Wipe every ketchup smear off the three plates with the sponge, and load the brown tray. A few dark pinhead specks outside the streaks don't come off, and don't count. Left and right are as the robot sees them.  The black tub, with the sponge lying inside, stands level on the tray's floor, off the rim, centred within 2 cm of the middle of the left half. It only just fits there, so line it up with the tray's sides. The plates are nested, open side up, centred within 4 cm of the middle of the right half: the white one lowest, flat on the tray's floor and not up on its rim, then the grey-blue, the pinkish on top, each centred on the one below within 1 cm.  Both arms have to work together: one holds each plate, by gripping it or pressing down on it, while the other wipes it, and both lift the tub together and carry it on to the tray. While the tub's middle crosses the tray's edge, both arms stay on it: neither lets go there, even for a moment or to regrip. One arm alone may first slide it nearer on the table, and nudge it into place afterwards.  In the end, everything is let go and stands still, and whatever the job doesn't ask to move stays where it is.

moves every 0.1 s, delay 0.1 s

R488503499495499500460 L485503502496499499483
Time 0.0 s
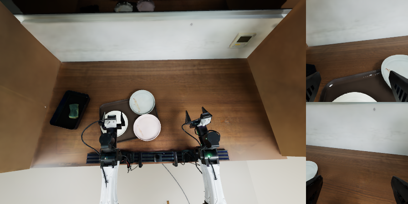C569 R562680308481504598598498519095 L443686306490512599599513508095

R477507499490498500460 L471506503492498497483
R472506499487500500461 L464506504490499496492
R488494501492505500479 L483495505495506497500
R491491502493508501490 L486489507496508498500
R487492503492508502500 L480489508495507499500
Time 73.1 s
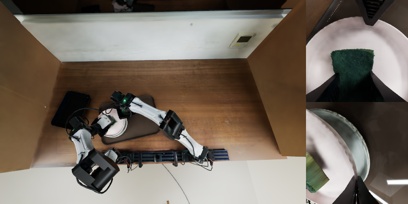C569 R454713304469594487587533535003 L434710294537579549568513427039

R500497501 L512505492
R500497501 L497505502497500497490
R501498502 L487504509496500496490
R500497502 L481503517496500496490
R500497500 L477500522497501499490
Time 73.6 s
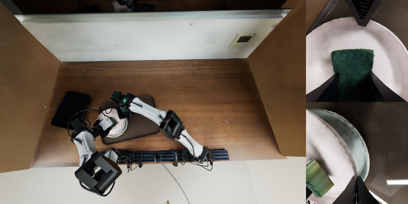C569 R455713304470595488588533536003 L434710294539579547568510427039

R499497499 L485500515
R499497499 L491500508
R500497499 L502501496501500502490
R500497500 L509501488502500503490
R500498500 L517501484502501503490
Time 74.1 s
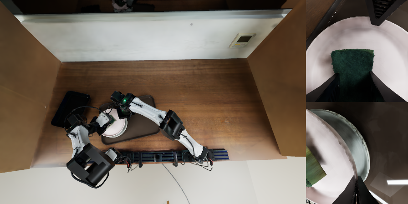C569 R454713304469594486587534535003 L432710296540579547568509427039

R501498502 L520503484502500503490
R501498502 L512504490
R501499502 L504504496498500499490
R501499502 L494505504496500497490
R501499502 L487504510496501497490
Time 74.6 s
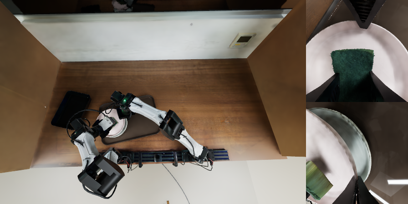C569 R454713303469594486587534535003 L436709293536579550567515428039

R501499502 L488501509
L493499505
L497498501
L498497500
L498495501
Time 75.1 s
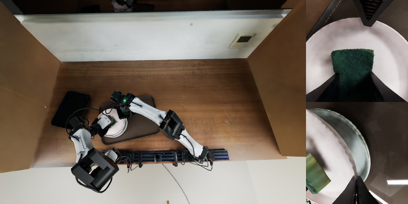C569 R454713304469594487587534536003 L434710294539579547567510427039

L497493502
L497479504
L499466505
L497461508502500503490
R501506500 L486469498501494502490
